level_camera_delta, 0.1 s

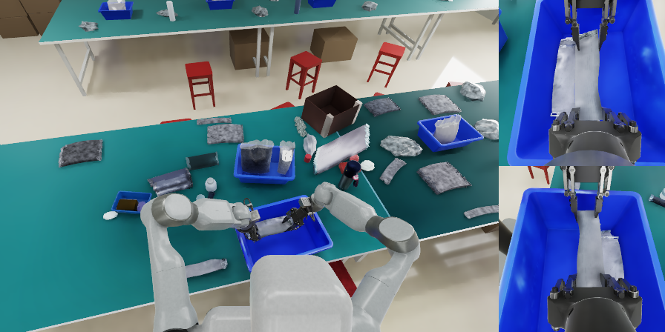R 205 1208 590, -47 88 -9, -30 -6 95, 44. L 76 1211 548, 36 92 16, 30 5 -95, 41. Camera 1345, 2 78 63, 100 -2 0

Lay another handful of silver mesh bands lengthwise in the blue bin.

R508540500499500500456 L508536503500500500459
